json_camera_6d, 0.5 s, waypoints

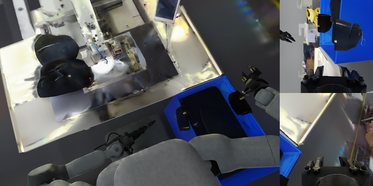R 618 -137 1032, 17 -53 83, 39 -74 -55, 44. L 79 183 1091, 77 -43 46, -29 42 86, 45. Camera 1187, 0 -24 -97
{"right": {"position": [0.618, -0.137, 1.032], "rotation": [-0.905, -0.416, -0.082, 0.391, -0.742, -0.545], "gripper": 0.044}, "left": {"position": [0.079, 0.183, 1.091], "rotation": [0.568, 0.799, -0.199, -0.285, 0.417, 0.863], "gripper": 0.045}}

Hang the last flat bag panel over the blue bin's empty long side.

{"right": {"position": [0.618, -0.137, 1.032], "rotation": [-0.905, -0.417, -0.082, 0.391, -0.742, -0.544], "gripper": 0.045}, "left": {"position": [0.076, 0.182, 1.079], "rotation": [0.589, 0.784, -0.195, -0.273, 0.420, 0.865], "gripper": 0.045}}
